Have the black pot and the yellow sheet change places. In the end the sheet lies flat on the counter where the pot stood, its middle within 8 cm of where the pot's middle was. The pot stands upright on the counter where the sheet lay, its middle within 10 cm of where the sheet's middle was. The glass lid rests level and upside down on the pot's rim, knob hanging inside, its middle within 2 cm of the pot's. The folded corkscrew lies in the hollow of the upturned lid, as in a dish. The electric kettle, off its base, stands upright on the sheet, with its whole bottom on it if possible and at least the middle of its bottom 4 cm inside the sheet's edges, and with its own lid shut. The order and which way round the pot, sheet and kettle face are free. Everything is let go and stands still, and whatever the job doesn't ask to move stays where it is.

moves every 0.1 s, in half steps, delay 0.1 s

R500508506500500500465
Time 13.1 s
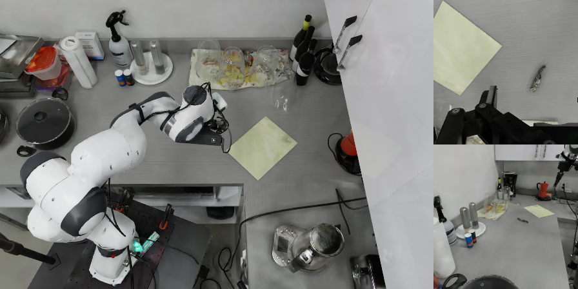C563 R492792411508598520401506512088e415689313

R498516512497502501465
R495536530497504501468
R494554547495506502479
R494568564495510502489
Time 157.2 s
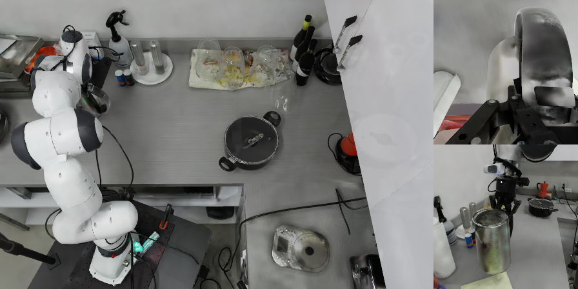C563 R360804463482598504485501401039e399698353

R404534489499474504490e483522534
R404536489497472503490e483522536
R411536487497472501490
R417540487497472501490
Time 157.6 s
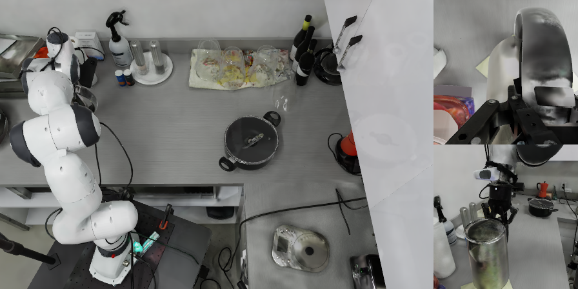C563 R345807462480598502496501400039e396700357

R426540486498474499490
R433540484498476499490
R445536487498480499490
R456536486498484499490
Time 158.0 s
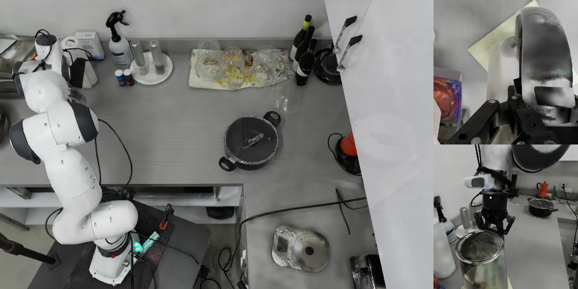C563 R334810461480598500507501400039e394703360

R464536487498486499490
R472536488498486499490
R474534489498488499490
R477534487498488499490
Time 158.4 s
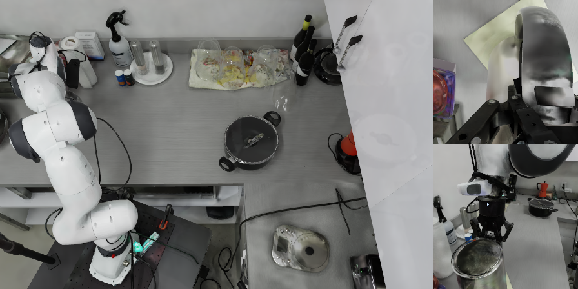C563 R329812460480598499512501401039e392704362

R481530489498490499490
R483532488498492499490
R487534489498492499490
R490536488498492499490
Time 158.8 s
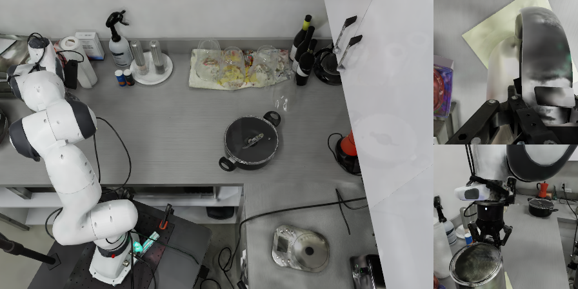C563 R327814460480598498514501401039e391706364

R492532487498494499490
R492528487498494499490
R494522487498494499490
R495520485498494499490
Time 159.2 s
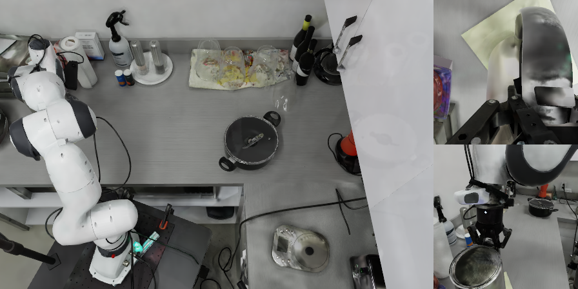C563 R326816461480598498515501401039e390706365

R495518485498494499490
R495518485498494499490
R497518486
R498514489
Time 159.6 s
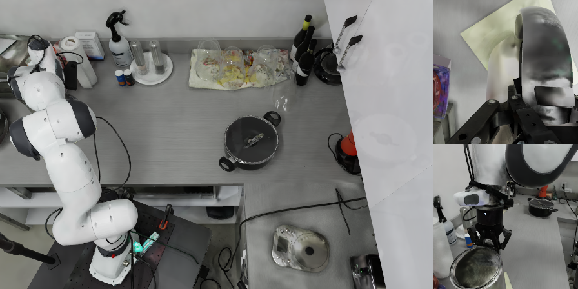C563 R326817460480598498516501401039e390707365

R501508492
R504502495
R505498498
R505498498
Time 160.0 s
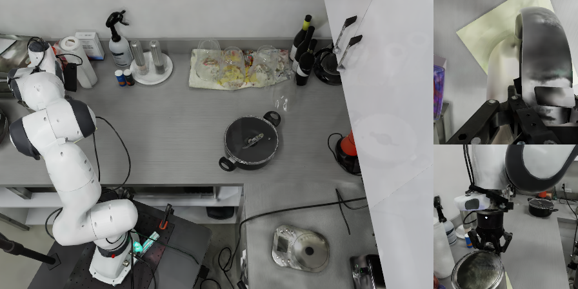C563 R325819459480598497518500402039e390707366

R505498498
R504496495
R504496495
R501496496
R501494496
R501494496
R502500494
R503506492
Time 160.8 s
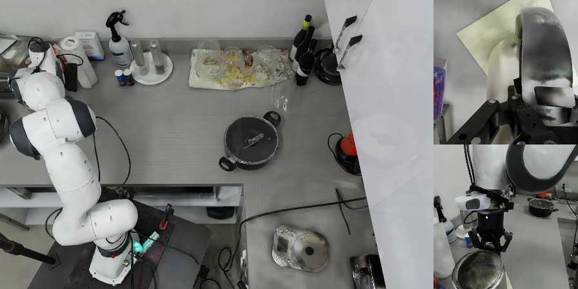C563 R326819459481598497517500402039e390707365

R502520490
R502530488
R502536488
R502536490
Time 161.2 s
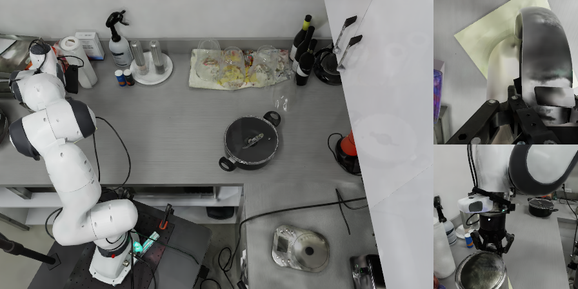C563 R326821458481598497517501402039e390707365

R499532496
R496528499
R492528504
R492528505
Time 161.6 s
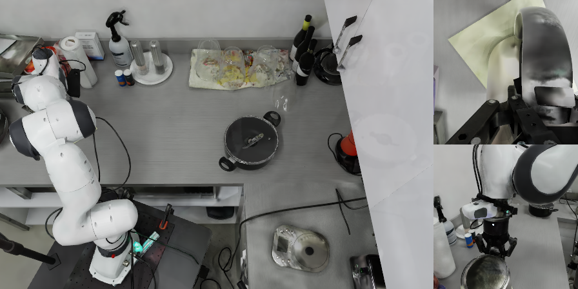C563 R328825456481598497517501402039e390707365

R491530507
R491530507
R488528509
R489530507
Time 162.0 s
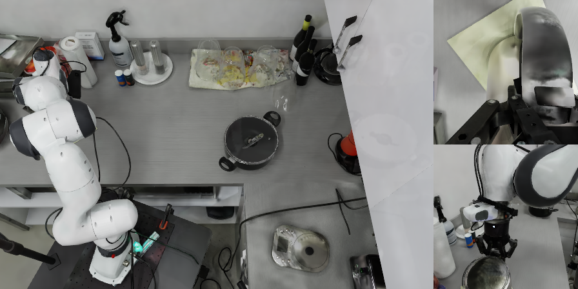C563 R328826456481598498517501402039e390707365

R489530507
R489530507
R489530507
R489530507
R492528505
R492526504
R493522502
R496520499
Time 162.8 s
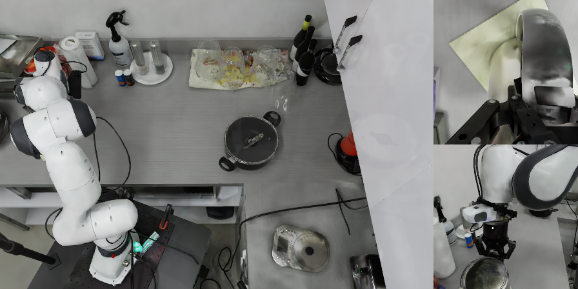C563 R327827457480598498517502401039e389708366

R497520497
R499520497
R499518496
R499518496
R499518496
R499518496496500499532
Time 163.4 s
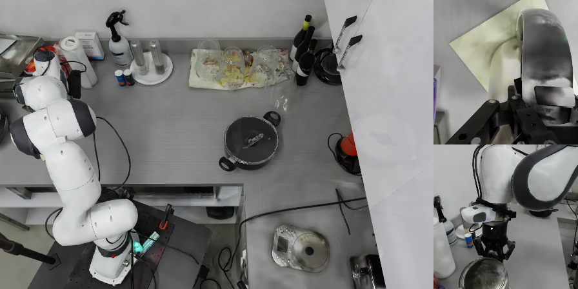C563 R326827457480598498517502401039e389708367

R499518496496500499532
R499518496496500499532
R501514496496500499523
R504504499498500499514
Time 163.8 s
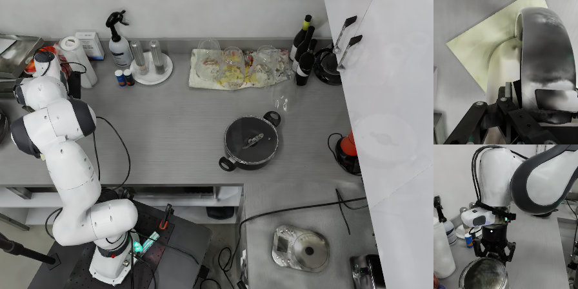C563 R326830457480598497517501402062e389709368

R506496500
R507490498
R507492498
R508492496
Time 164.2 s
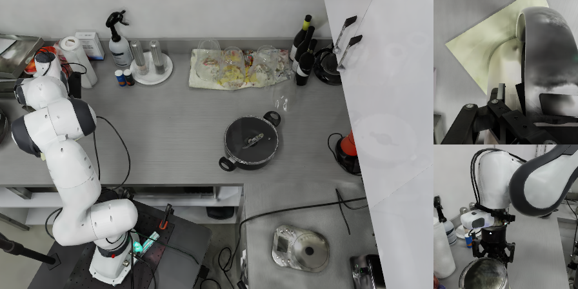C563 R325831457480598497517500402071e388710369

R508494495
R506494494
R506494494
R507494492
R505496491
R505498493
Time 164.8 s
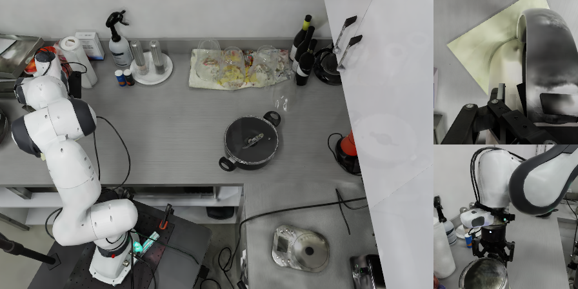C563 R326830458480598497517500401071e389710368

R506494494
R510488495
R520470499
R530454500
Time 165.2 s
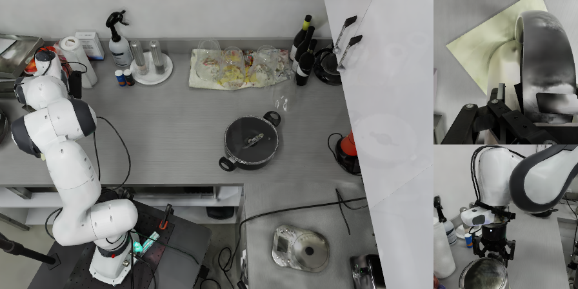C563 R327829457480598497517500402071e389709367

R547430504
R560410505
R576392508
R586382508
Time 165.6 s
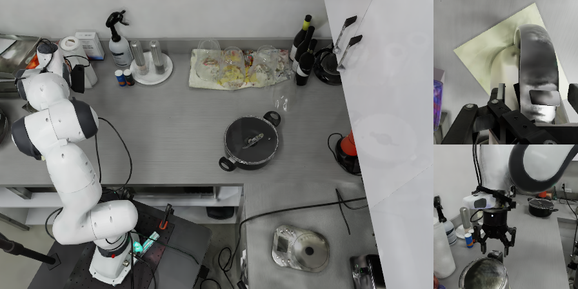C563 R334819459481598496518500402071e393705364

R592378510
R596376511
R585388512
R576398515
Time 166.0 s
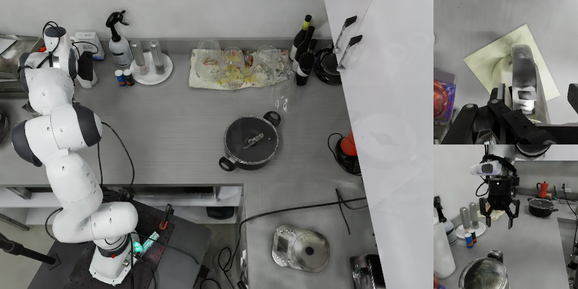C563 R349800460481598496517500402071e398699356

R552424515
R535446515
R514474514
R502490513
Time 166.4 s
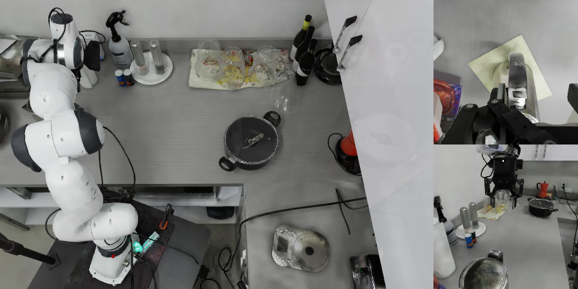C563 R359788461481598497517500402071e401696351

R495500513
R495502515
R495502515
R495502515
R495502515
R495504513
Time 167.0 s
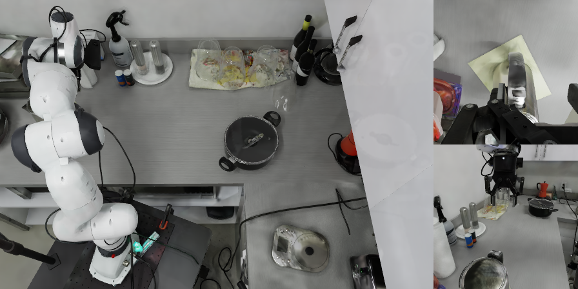C563 R359787461481598497518500402071e401696350

R496504511
R497506508
R498504506
hold
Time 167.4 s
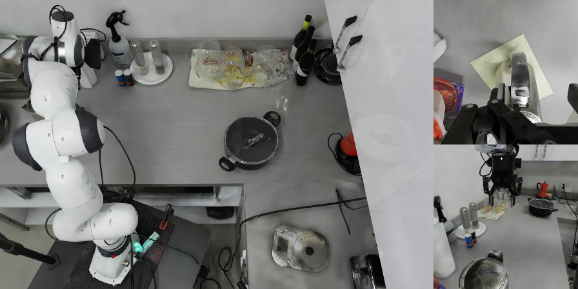C563 R358787462480598497517500402071e401697352

hold
hold
R501498496
R501498496
R501498496
R501498496
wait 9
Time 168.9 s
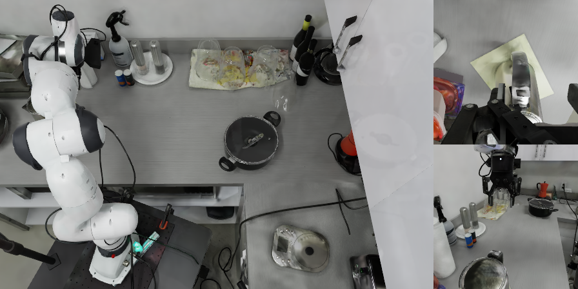C563 R358787463480598497517500402071e401697352

hold
hold
hold
hold
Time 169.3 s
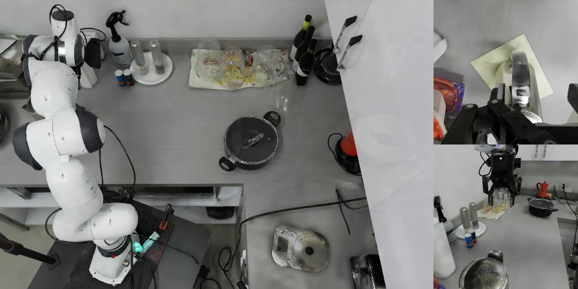C563 R358787463480598497517500402071e401697352

hold
hold
hold
hold
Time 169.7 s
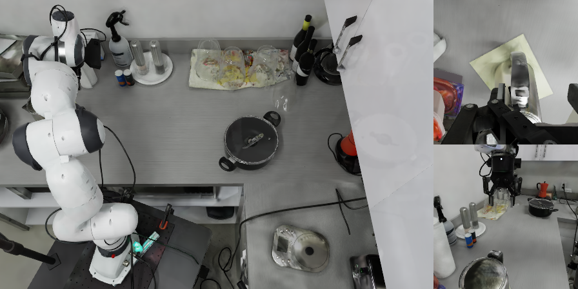C563 R359787462480598496517500402071e401697352

done
